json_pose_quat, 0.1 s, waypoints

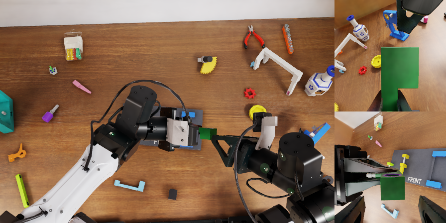R 202 -108 276, 62 62 -49, 17 -72 -68, 54. L 243 -53 232, 7 -91 -41, -93 9 -36, 12. Camera 33 35 906, 36 -2 -93, -4 -100 1
{"right": {"position": [0.202, -0.108, 0.276], "rotation": [0.374, -0.863, 0.046, -0.337], "gripper": 0.054}, "left": {"position": [0.243, -0.053, 0.232], "rotation": [0.282, 0.489, -0.683, 0.463], "gripper": 0.012}}

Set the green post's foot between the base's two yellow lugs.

{"right": {"position": [0.202, -0.106, 0.272], "rotation": [0.374, -0.865, 0.046, -0.333]}, "left": {"rotation": [0.281, 0.489, -0.683, 0.464], "gripper": 0.000}}
